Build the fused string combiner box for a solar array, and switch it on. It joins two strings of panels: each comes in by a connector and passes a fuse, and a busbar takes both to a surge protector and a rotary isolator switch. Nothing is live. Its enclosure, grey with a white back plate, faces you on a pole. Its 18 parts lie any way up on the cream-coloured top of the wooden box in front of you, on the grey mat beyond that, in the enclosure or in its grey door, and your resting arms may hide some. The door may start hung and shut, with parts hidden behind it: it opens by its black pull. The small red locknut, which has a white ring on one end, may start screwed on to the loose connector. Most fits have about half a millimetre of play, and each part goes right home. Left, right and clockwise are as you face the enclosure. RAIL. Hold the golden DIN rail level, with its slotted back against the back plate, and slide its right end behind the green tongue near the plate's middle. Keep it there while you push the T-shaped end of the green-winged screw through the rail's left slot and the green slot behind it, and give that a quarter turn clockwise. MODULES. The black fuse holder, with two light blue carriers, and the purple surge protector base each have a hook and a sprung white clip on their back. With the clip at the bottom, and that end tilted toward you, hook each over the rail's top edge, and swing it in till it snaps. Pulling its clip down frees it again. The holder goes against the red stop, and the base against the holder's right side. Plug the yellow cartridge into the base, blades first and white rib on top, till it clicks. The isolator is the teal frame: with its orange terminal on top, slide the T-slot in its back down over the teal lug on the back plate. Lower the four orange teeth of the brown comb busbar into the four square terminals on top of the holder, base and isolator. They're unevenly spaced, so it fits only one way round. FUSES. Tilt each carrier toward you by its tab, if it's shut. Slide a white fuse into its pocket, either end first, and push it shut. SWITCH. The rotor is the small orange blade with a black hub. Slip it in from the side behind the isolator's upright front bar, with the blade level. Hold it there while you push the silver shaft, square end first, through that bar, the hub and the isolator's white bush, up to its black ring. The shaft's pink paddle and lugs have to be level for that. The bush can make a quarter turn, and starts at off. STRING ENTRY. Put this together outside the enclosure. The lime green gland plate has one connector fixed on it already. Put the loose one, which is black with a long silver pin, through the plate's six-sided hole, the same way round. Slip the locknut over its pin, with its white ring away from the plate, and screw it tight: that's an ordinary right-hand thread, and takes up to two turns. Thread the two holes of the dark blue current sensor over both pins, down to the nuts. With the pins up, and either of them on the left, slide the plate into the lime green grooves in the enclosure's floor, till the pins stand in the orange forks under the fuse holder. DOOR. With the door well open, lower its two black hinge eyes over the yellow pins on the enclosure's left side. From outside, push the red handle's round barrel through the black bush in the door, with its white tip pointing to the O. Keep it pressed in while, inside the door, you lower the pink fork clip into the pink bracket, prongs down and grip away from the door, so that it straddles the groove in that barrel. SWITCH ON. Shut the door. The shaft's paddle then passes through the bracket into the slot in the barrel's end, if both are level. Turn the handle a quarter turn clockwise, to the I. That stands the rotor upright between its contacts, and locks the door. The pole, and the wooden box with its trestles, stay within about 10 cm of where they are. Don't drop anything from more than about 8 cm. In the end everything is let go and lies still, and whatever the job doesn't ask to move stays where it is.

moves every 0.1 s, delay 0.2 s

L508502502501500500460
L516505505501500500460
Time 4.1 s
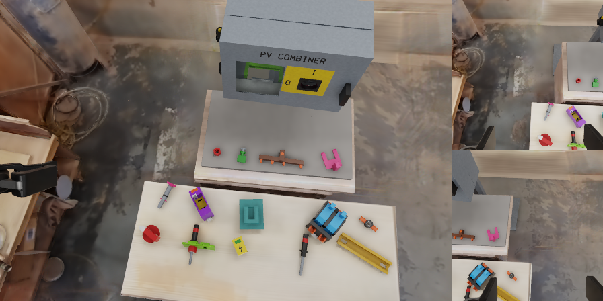C569 R619615278503588548600499496088 L422613288501588548600502496088

L537511511503501499460
L556516517505501499490
L574521522507502499463
L586525526508502499478
L594527528509502499491
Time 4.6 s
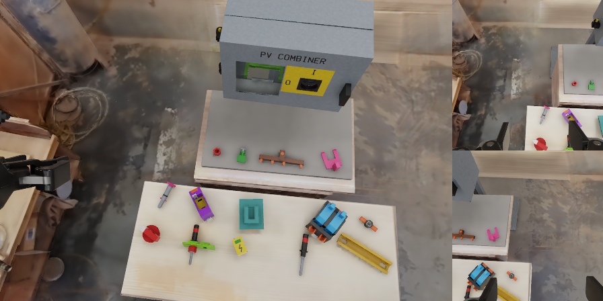C569 R619615278503588548600499496088 L432616291501586550600502495049

L598529529510502498493
L600529529510502498500
L601529529510502498500
L602530529510502498500
L602530529510502498500
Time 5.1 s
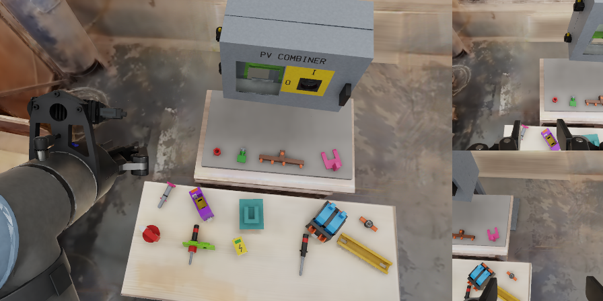C569 R619615278503588548600499496088 L456623299503582558600501493040

L603530529510502498500
L603530529509502498500
L603530528509502498500
L602530528509502498500
L602528529510503498500
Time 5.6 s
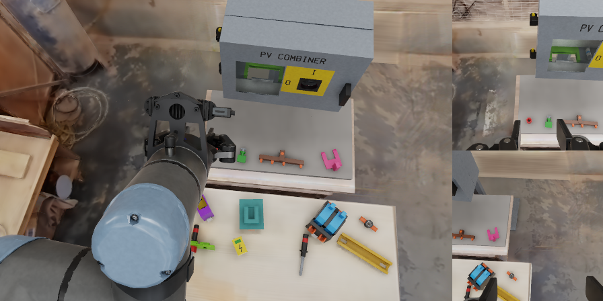C569 R619615278503588548600499496088 L486632309506576565600501491040

L602529529510503498500
L602529529510503498500
L602529529510502499500
L602529529510502499500
L602529530510502499500
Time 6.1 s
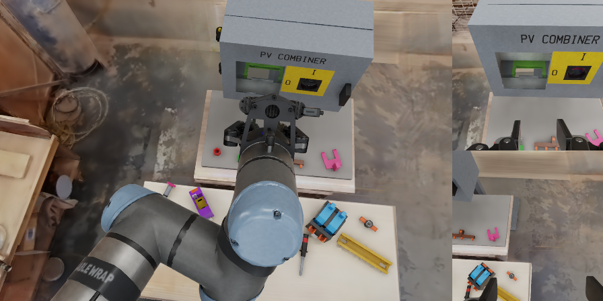C569 R619615278503588548600499496088 L519642320509568573599500488040

L600529529509502498500
L597528528509502498500
L581524523508502498500
L565520518506501499500
L544514512504501499500
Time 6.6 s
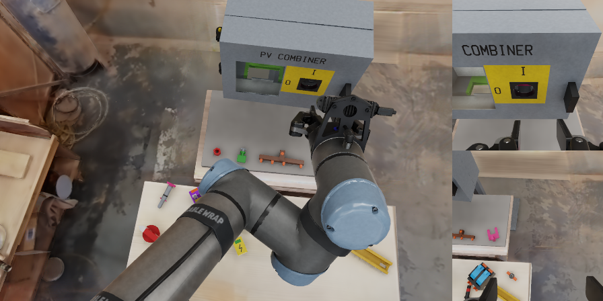C569 R619615278503588548600499496088 L546649328511561578599500486040

L527508507
L515504504
L507502502
L503501501
L502501501
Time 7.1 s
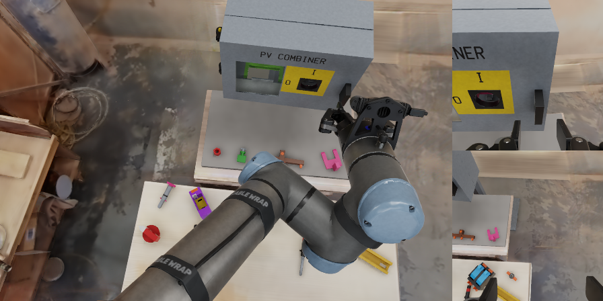C569 R619615278503588548600499496088 L559653332512558581599500485040

hold
hold
hold
hold
L501503505
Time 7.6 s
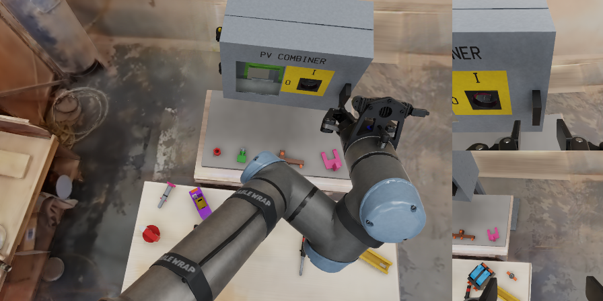C569 R619615278503588548600499496088 L560653332512557581599500485040

L502507510
L505515521501500501500
L507523531
L508527537
L508530541
L506525535
L505521528
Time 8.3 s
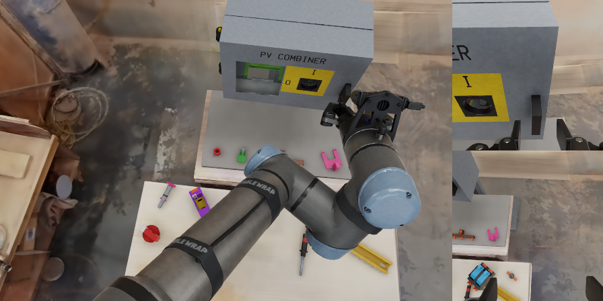C569 R619615278503588548600499496088 L561658339512557581599501485040

L503514519
L502508511
L501504506500500500460
L500502503500500500460
L500501502500500500460
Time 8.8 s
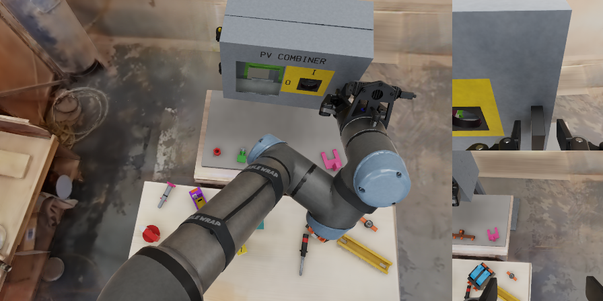C569 R619615278503588548600499496088 L563664347512557581599501485040

hold
L499501501500500500470
L500500500500500500484
L498500497500500500486
L498500497499500500486
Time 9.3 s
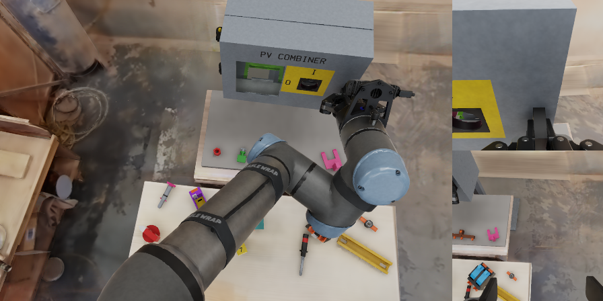C569 R619615278503588548600499496088 L562664347511557582599501485014

L498500497499500500486
L498500497
L499500498
L499500498
hold
L499500498
L499500498500501500490
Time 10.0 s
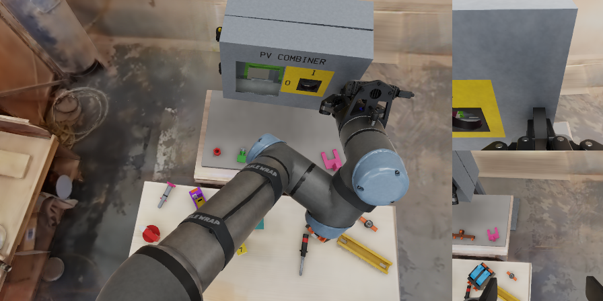C569 R619615278503588548600499496088 L562664347512557581599501485014

L497499495500502500490
L496499493501503500490
L495499491501504500490
L495499490501505500490
L494499489500505500490
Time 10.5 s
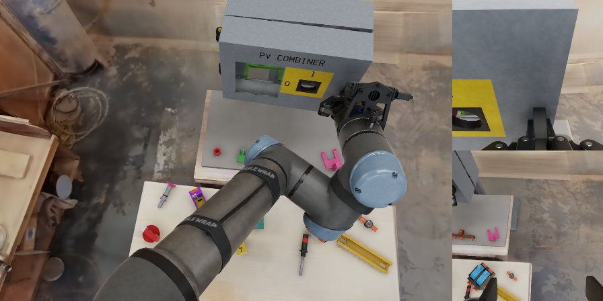C569 R619615278503588548600499496088 L561664345513557581599501484014

L494499489500505500490
L494499489500505500490
L494499489500505500490
L494499489501505500490
L494499489501505500490
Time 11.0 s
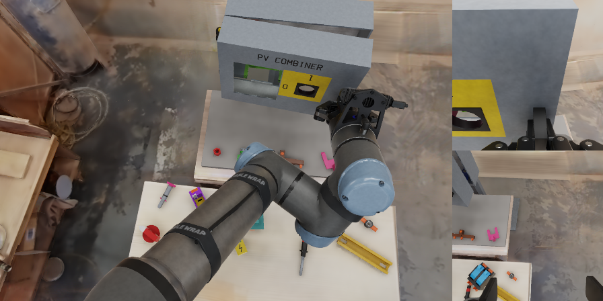C569 R619615278503588548600499496088 L559664342517558580598501479014

L493499489501505500490
L493499489500506500490
L493499489500506500490
L493499489500506500490
L493499489500505500490
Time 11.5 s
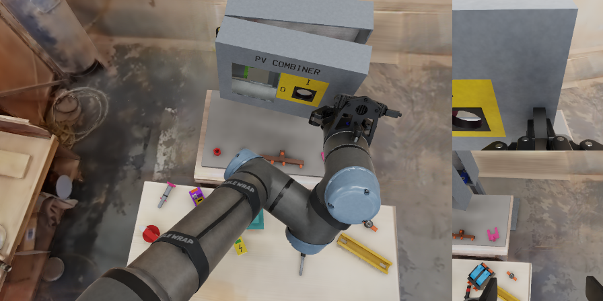C569 R619615278503588548600499496088 L557664338521557579597501474014

L493499489501505500490
L493499489501505500490
L493499489501505500490
L493499490500505500490
L493499490500505500490
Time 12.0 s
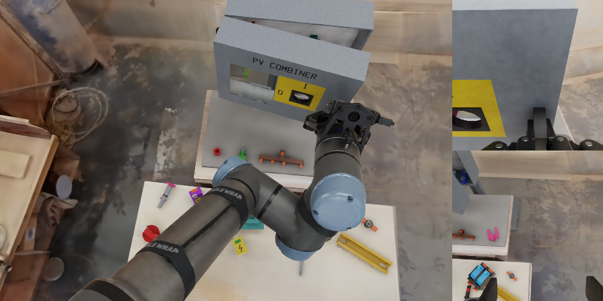C569 R619615278503588548600499496088 L555664335525557578595501469014

L493499490500505500490
L493499490500505500490
L494499492501505500490
L495499493501504500490
L497499496
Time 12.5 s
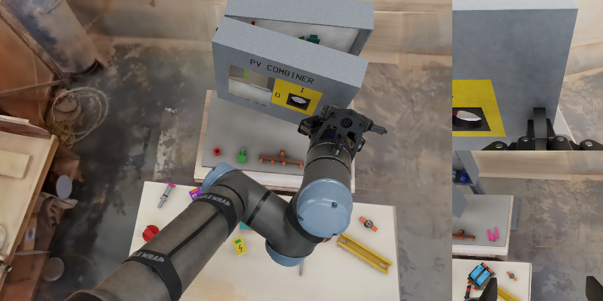C569 R619615278503588548600499496088 L553664331529558576593501464014

L498499498
hold
hold
L501499500500500499520
L501499500500500499520
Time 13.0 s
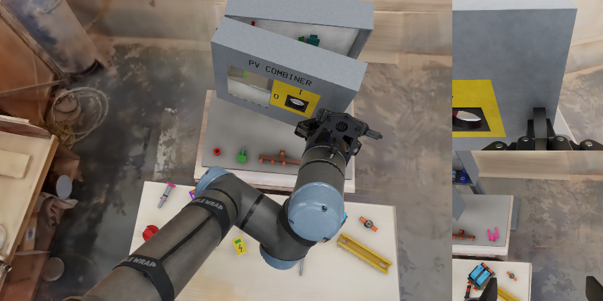C569 R619615278503588548600499496088 L552664330531557576592501462014

L501499500500500499520
L501499500500500500520
L500499500500500500516
hold
hold
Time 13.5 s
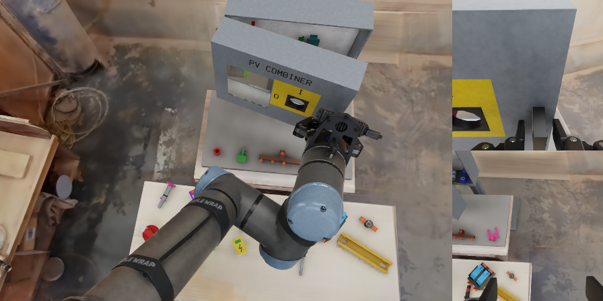C569 R619615278503588548600499496088 L552664330531557576592501461033

hold
L498497496
L496494492
L491485481
L487479470
L483470468496495498500
L480463469492490497500
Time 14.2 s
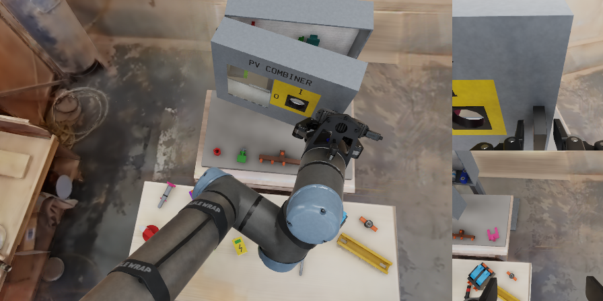C569 R619615278503588548600499496088 L551662327531557576592501461033

L479457479483480494540
L478453489477472491540
L478450499472466489540
L478449504469462488540
L479453508469462488540
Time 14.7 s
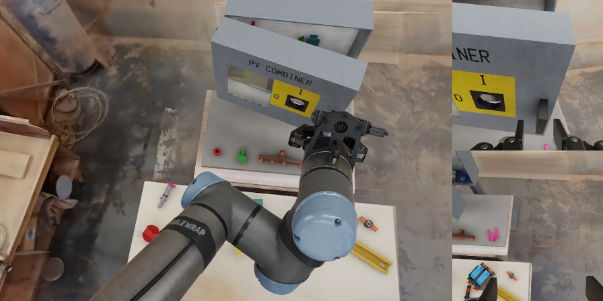C569 R619615278503588548600499496088 L546651321524565572597493475038

L479457511470463488529
L481463513472466489515
L483468515474468489514
L485475519475470490507
L486480522476471491500
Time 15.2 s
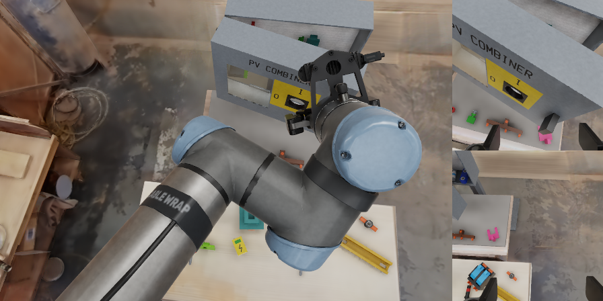C569 R619615278503588548600499496088 L540637324509583555596478517083

L487484525476471491500
L487488528477472491500
L488491531477472491500
L488494534476472491500
L488496538475471490500
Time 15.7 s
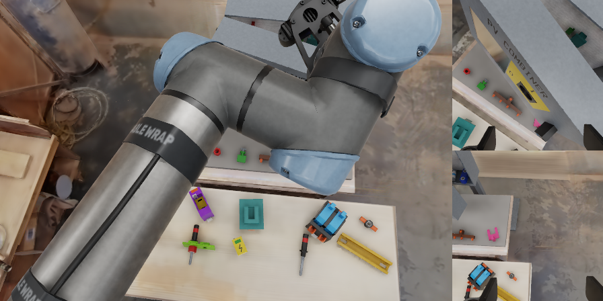C569 R619615278503588548600499496088 L535631330504594535584477550087

L488498542474469490500
L487499546473467489500
L487500550471465489500
L488500544475470490500
L490501537478474492500
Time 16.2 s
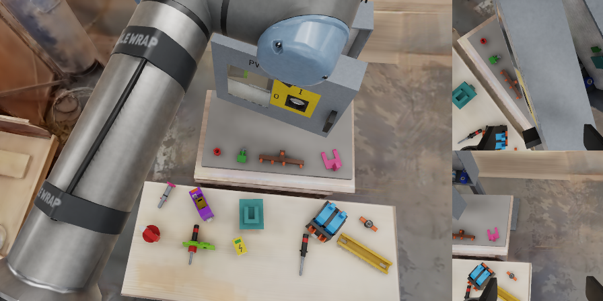C569 R619615278503588548600499496088 L532629342508599512561486578087

L493502525485483494500
L496502516491489496500
L498503509495494498500
L499503505497497499500
L500503503
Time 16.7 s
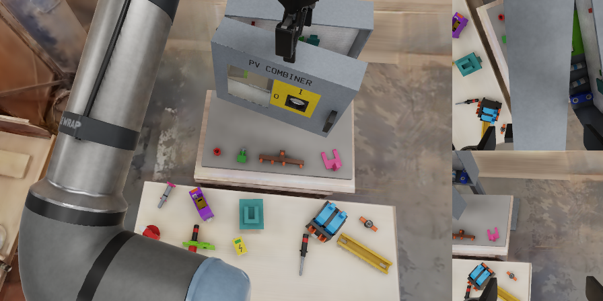C569 R619615278503588548600499496088 L529628352515599494540499592087

L500503502
L500502501
hold
hold
hold
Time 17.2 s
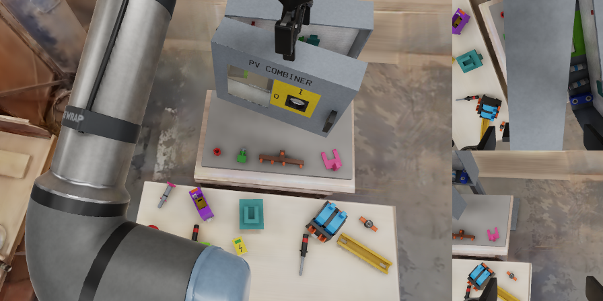C569 R619615278503588548600499496088 L528629353516598493538500592087

hold
L501507499
L502514498501501500500
L504525496
L505531495501502500500
L506535495
L506536495
L505530496
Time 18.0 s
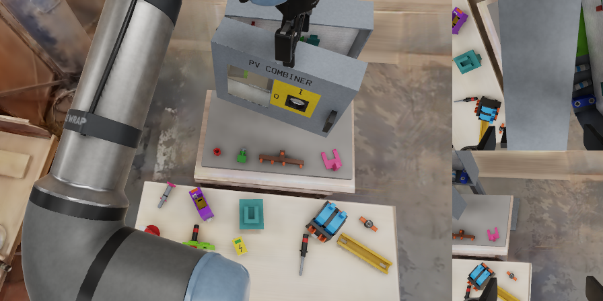C569 R619615278503588548600499496088 L529635352516598493539500592087

L504523497
L501514495500502500500
L498508494500503500500
L493503488500508500500
L488500483501512500500
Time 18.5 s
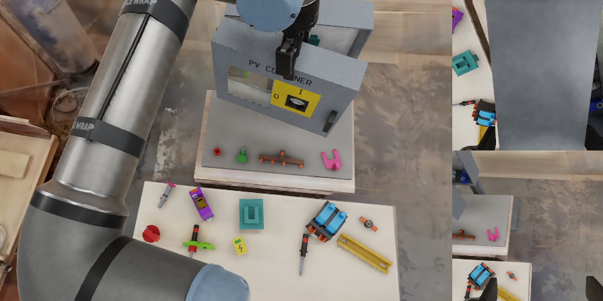C569 R619615278503588548600499496088 L531644351516598493540501592087

L480499476501518500500
L473498471501522500500
L464498466500528500500
L458498463500532500500
L449498462500537500500
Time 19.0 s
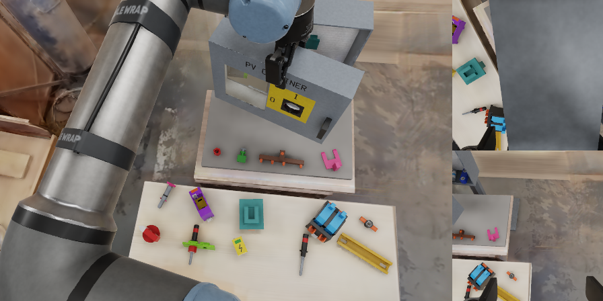C569 R619615278503588548600499496088 L526645345514598490555500584087

L442498462500540500500
L433498465500543500500
L426498468500546500500
L419498475500548500500
L415498482500550500500
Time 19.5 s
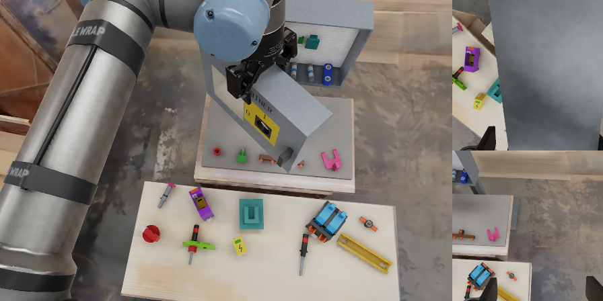C569 R619615278503588548600499496088 L509644334509598485583500555087

L412498492500552500500
L410498500500553500500
L411498510500553500500
L412498518500553500500
L416498528500552501500
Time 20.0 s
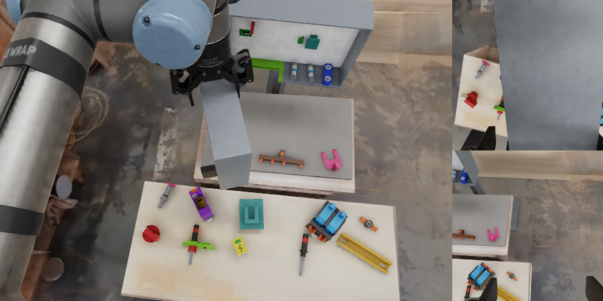C569 R619615278503588548600499496088 L486644331502598483599500511087

L420498535500551501500
L428498544500549501500
L434499549500548501500
L443499552500545500500
L450499554500543500500
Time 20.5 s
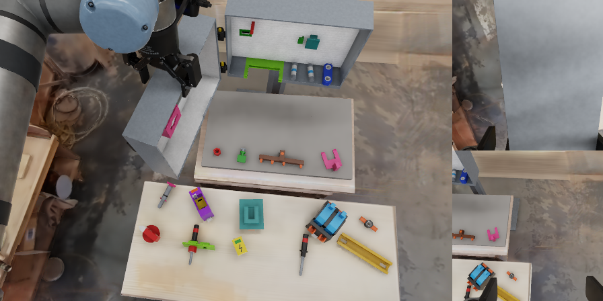C569 R619615278503588548600499496088 L460644340492598485589500454087

L459499552500539500500
L466499551500535500500
L473499545500530501500
L478499542500526501500
L485500532500520501500
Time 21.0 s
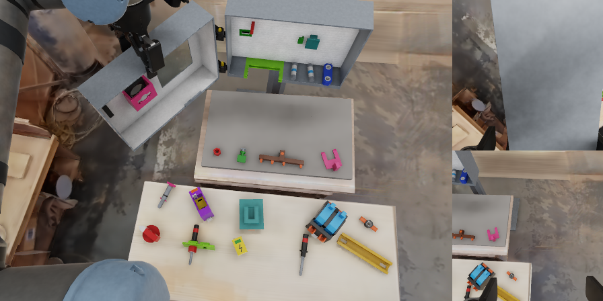C569 R619615278503588548600499496088 L447644354487599489565500424087

L490500524500515500500
L493500516500510500500
L496499510500506500500
L498499505500503500500
L499499503
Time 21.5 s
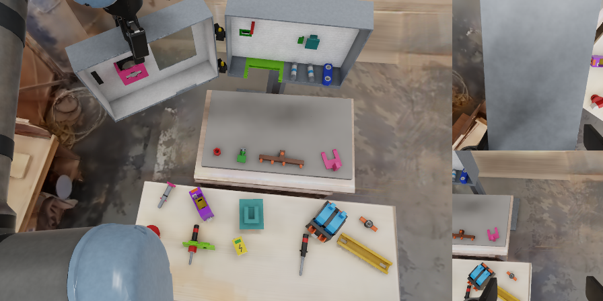C569 R619615278503588548600499496088 L443644363485598492548500412087

hold
hold
hold
hold
hold
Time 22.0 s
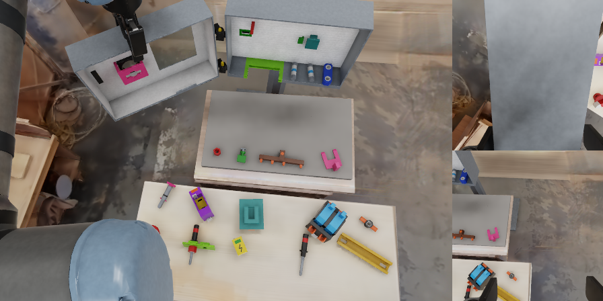C569 R619615278503588548600499496088 L442644364484598492547500411087

R494505503500500500460 L500497501
R489511506499500500460 L500494502500501500500
R474526515498501500460 L502482505500502500500
R461540522497502500490 L504471507500503500500
R448553530495502500463 L507458507
R439561534495503500480 L509447506
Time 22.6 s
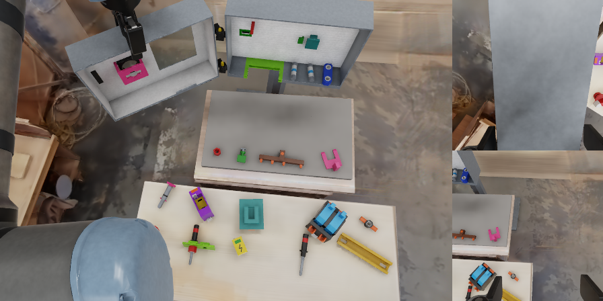C569 R615619280503588547600499495063 L442641365484598492546500411087

R433566537494503500494 L510445504
R430569538494503500494 L510446503
R429570539494503500500 L509463490505498494500
R429571539494503500500 L508480478509496489500
R429572539494503500500 L508496466514494483500
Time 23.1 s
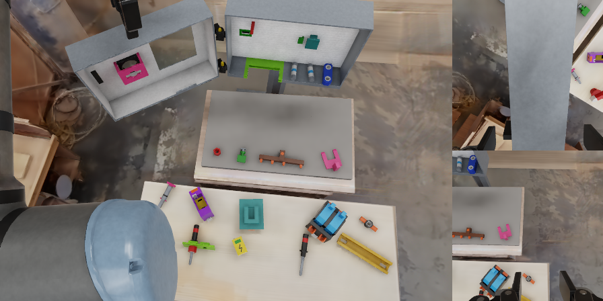C569 R598635289504590542600499493042 L444627366484598492544500410087

R429572539494503500500 L506505457517492479500
R428572539494503500500 L507512450520491475500
R428572539494503500500 L507517445521490473500
R428572539494503500500 L508520439523490470500
R428571539495503500500 L508522434525489468500
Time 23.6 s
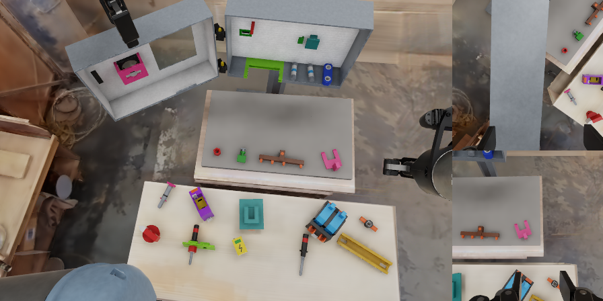C569 R575659302505593536599499490042 L446626356504600508552505414087

R428571539495502500500 L509524428528488466500
R428571539495502500500 L509525424530487464500
R428572539494502501500 L510526419531486462500
R428572539494503501500 L510527416533485460500
R428572540494503501500 L510527416533485460500
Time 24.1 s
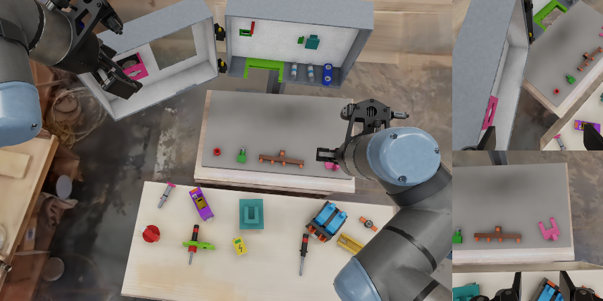C569 R553680314506595530599498487042 L449633335534587537564507424087

R428572540494503500500 L510526417533485460500
R428572540494503500500 L509522431528488467500
R428572540494503500500 L507517445523490473500
R428572539494503500500 L505511465515493482500
R428572539494503500500 L503507480509495489500
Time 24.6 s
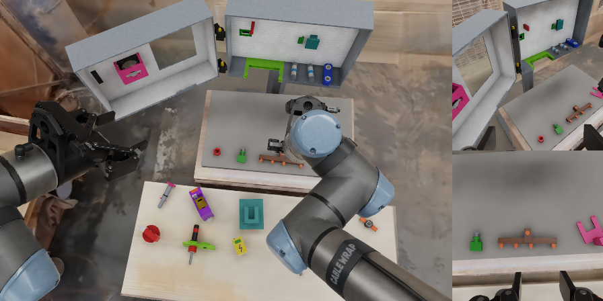C569 R531701325507597524599497484042 L451640311554552566576502436087

R430571538494503501500 L502504490505497494500
R431569537494503501500 L501502495503499497500
R443558531495502500500 L501501497
R454547525496502500500 L501501498
R470532516
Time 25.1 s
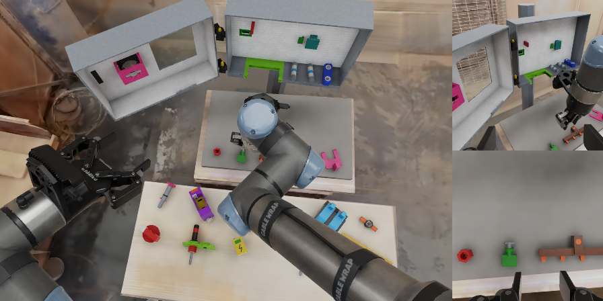C569 R512720336507598519598497482042 L452642306556542572579500439087

R482520509
R490511504
R495506502
R498503501
hold
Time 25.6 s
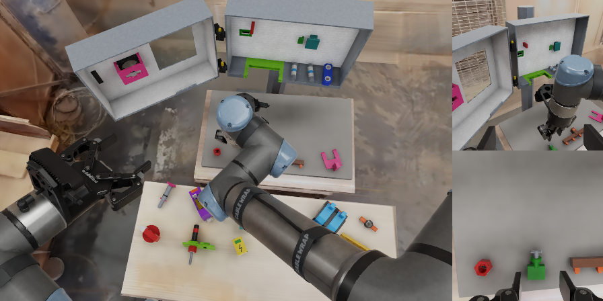C569 R503729340507598516598496480042 L452642306556541572579500439087

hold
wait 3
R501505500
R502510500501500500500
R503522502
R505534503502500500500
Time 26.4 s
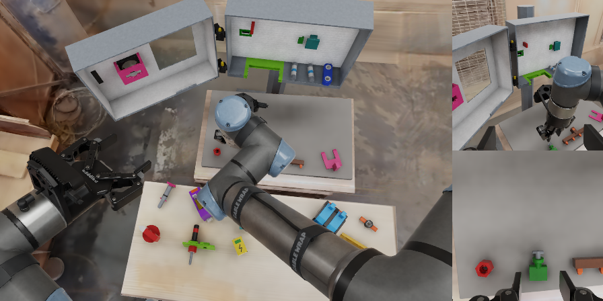C569 R503730341507599516598496480042 L452642306556541572579500439087

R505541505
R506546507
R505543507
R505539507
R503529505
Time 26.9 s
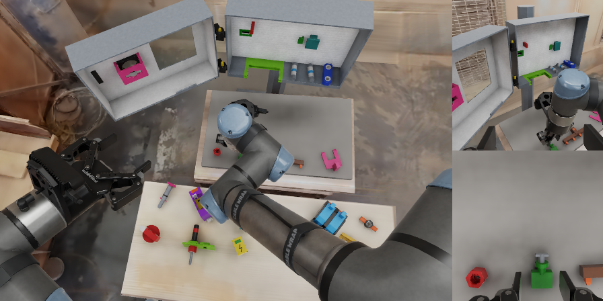C569 R503739342507598517598496480042 L452642306556541572579500439087

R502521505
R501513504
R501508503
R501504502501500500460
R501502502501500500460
